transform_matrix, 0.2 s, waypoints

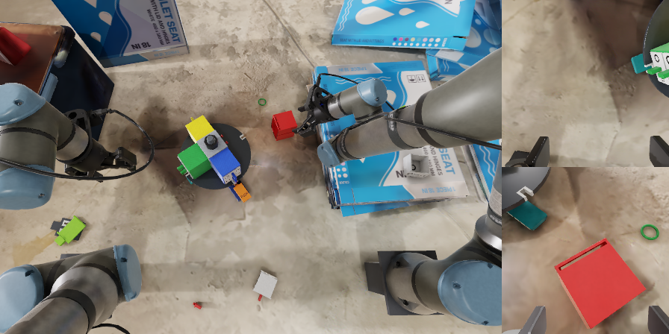R 542 -177 120, 20 54 -82, 96 -29 4, 87. L 282 355 291, -5 -9 -99, 25 -97 8, 87. Camera 75 7 945, 33 -1 -94, -1 -100 1
right matrix: 0.210 0.957 0.198 0.542 0.793 -0.286 0.538 -0.177 0.571 0.044 -0.819 0.120; gripper: 0.087
left matrix: 0.967 0.249 -0.051 0.282 0.243 -0.965 -0.095 0.355 -0.073 0.079 -0.994 0.291; gripper: 0.087

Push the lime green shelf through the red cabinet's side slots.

right matrix: 0.111 0.986 0.122 0.551 0.823 -0.161 0.545 -0.179 0.557 0.040 -0.829 0.126
left matrix: 0.967 0.249 -0.051 0.282 0.243 -0.965 -0.094 0.355 -0.073 0.079 -0.994 0.291; gripper: 0.088
